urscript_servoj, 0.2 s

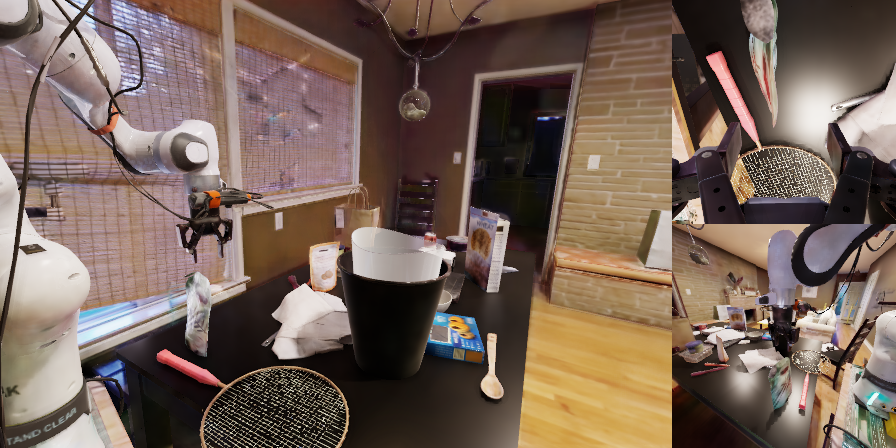R joints 13 -18 18 -143 4 125 -59, 365 215 258, -1 -5 -100, 100 -4 -1, 67. Camera 0 -607 532, 70 68 -21, 70 -72 1
servoj([0.2271, -0.3089, 0.3151, -2.5035, 0.0613, 2.1786, -1.0257])
rq_move(63)

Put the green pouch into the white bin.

servoj([0.2528, -0.3060, 0.3282, -2.5497, 0.1047, 2.2472, -1.0079])
